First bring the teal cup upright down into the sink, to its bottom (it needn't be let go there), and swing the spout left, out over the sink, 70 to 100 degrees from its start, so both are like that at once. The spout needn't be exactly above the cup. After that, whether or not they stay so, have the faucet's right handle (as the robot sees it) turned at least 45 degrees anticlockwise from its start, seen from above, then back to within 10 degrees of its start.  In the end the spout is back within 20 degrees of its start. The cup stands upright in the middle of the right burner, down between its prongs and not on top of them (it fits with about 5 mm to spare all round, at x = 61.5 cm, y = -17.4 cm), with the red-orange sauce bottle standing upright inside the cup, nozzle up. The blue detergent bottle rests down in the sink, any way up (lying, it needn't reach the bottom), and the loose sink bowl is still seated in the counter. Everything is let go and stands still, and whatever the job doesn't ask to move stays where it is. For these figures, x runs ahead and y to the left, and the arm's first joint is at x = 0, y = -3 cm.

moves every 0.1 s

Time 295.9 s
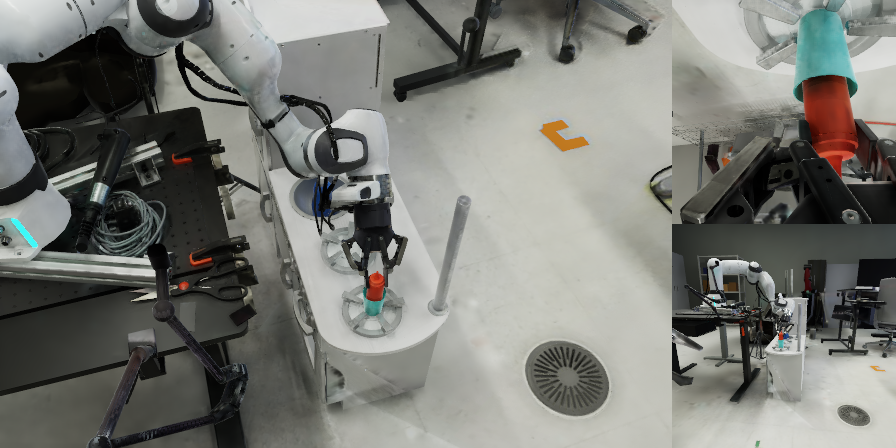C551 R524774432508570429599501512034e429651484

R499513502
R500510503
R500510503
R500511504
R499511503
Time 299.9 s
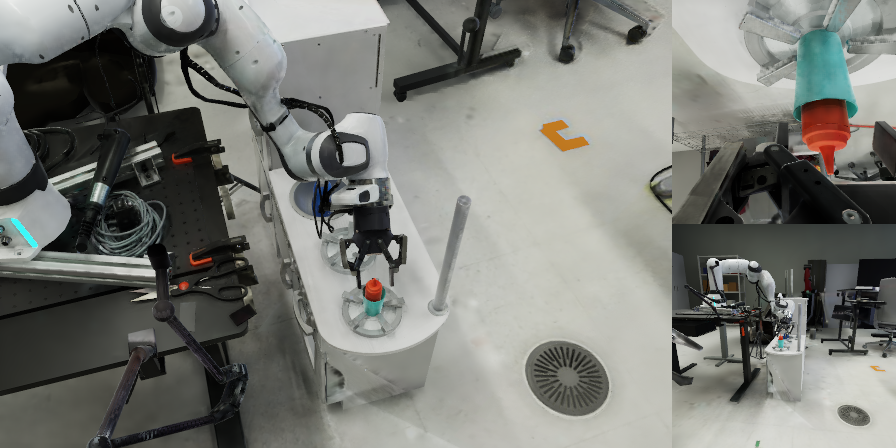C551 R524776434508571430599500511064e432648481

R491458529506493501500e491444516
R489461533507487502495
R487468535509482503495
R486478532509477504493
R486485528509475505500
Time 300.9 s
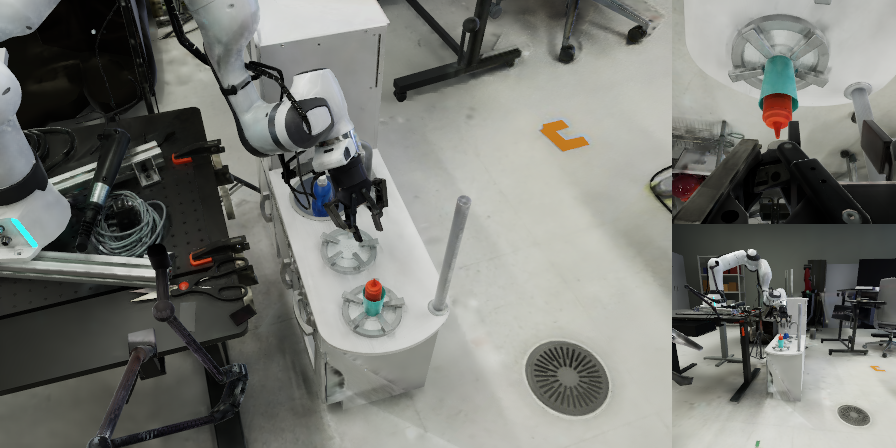C551 R521760456534582454580500560048e424622488

R497485526506474506500
R498485527505474506493
R498486527505474506500
R500487527505474506495
R501487526505474506500
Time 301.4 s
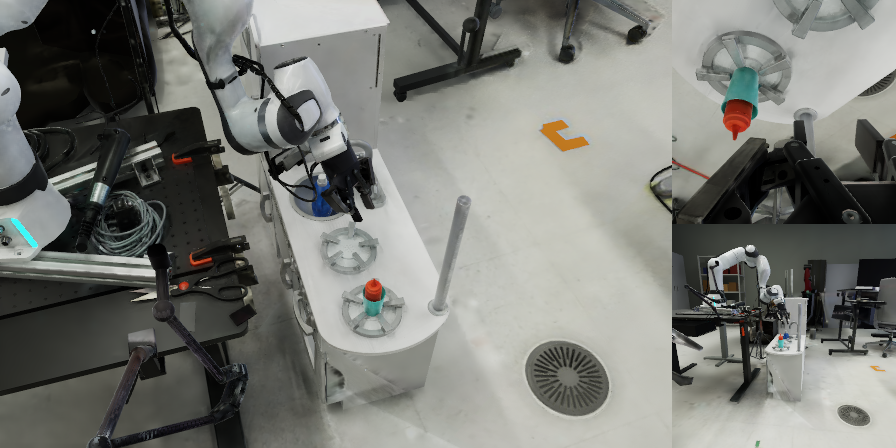C551 R518757467541586471556502583040e424615485

R503487525505474506495
R503487525504474505500
R504487525503474505494
R504488525503474504500
R504489526502474504493
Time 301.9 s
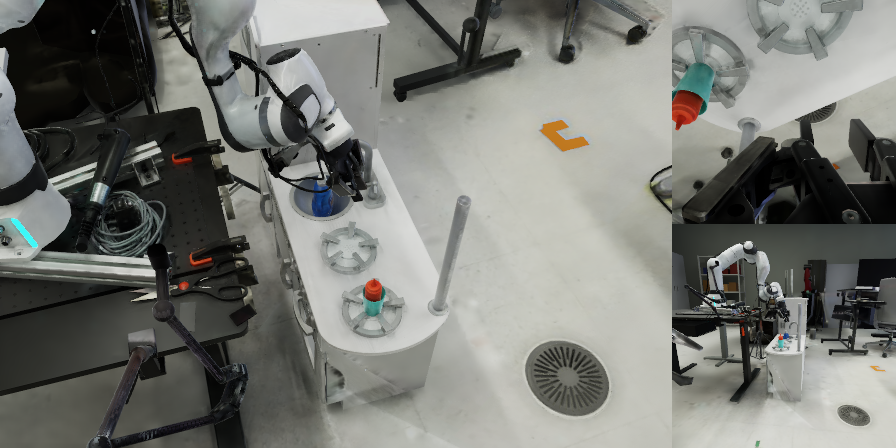C551 R517753479542590488525501597031e427609479

R504489526502474504500
R505490526501473504495
R507490527501473503500
R510491527501474502495
R512492527501474501500
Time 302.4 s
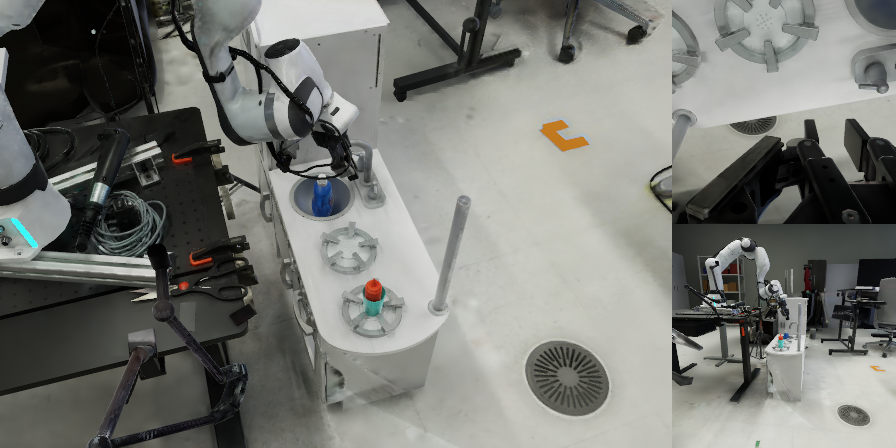C551 R513751492537593503490500600024e431605469

R512494527500474501494
R512496526499474501500
R513497525498475500494
R514498525498475499500e518510466
R514500525498475499495
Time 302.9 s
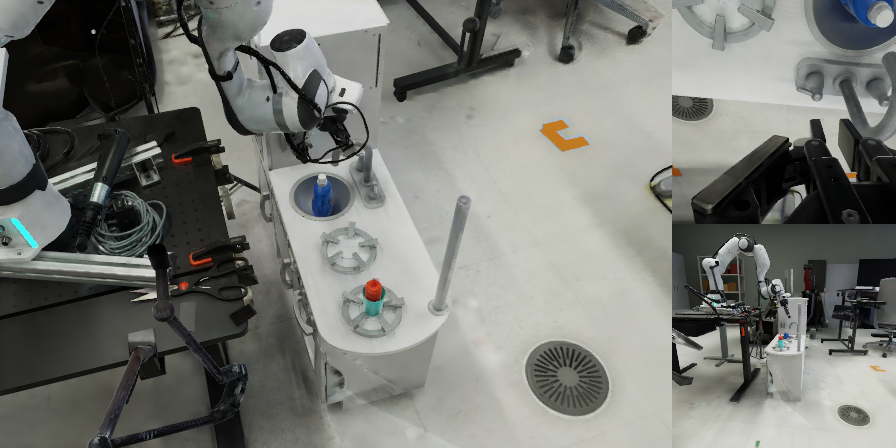C551 R510748506532593516456499590016e436604457

R513502525498476499500
R513505526499476499495
R514508526499476499500
R514511526500476500495
R515512527500476500500
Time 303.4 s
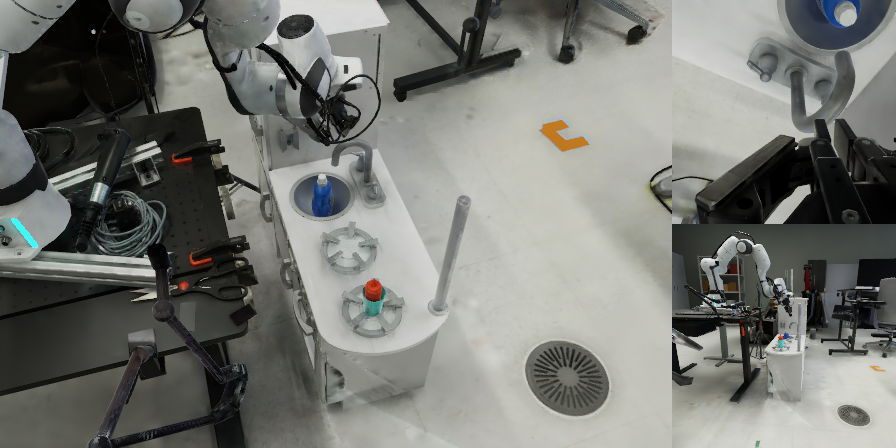C551 R507746519524594524427501569009e440607448

R516512527500477500495
R516512527501477500500
R516514528501478500495
R516516528501478501500
R516526525501479502495
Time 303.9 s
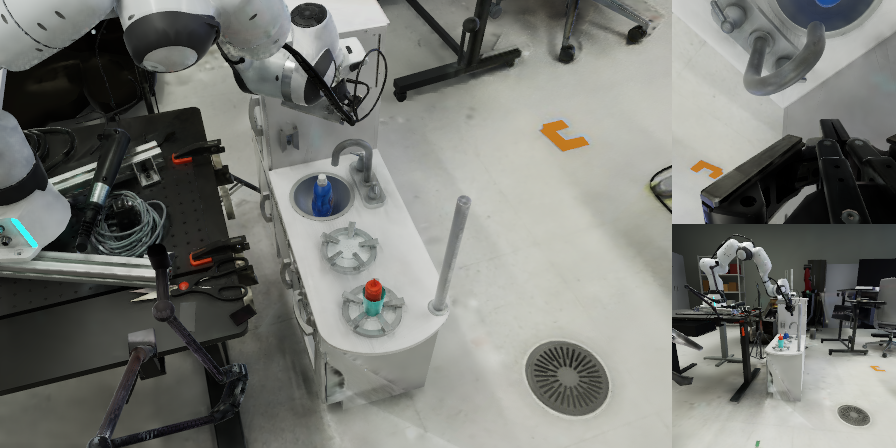C551 R505747533515594530408503538002e444616442

R516534523501481502500
R518533513502488502500e510549499
R519538504502494502500
R520538497502498502500
R520537494
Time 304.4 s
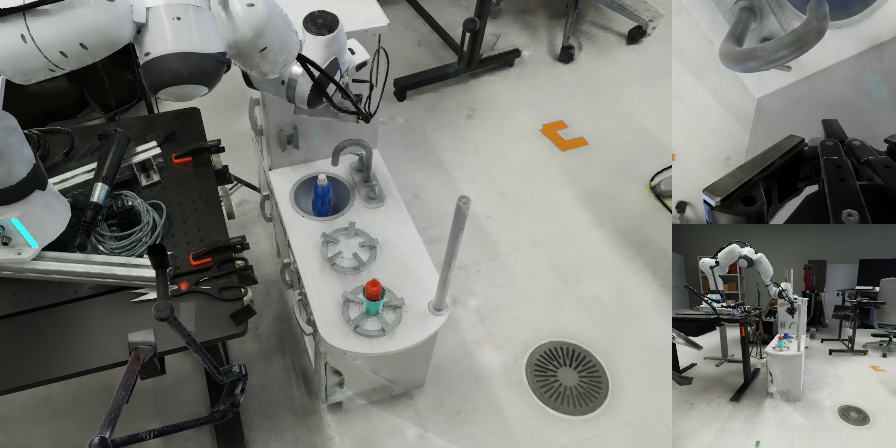C551 R504754540509594533402503520000e447626442

R519533495500502502500
R518529495500503502500
R518526494500503502500
R518524493500503502500
R518524491500504502500
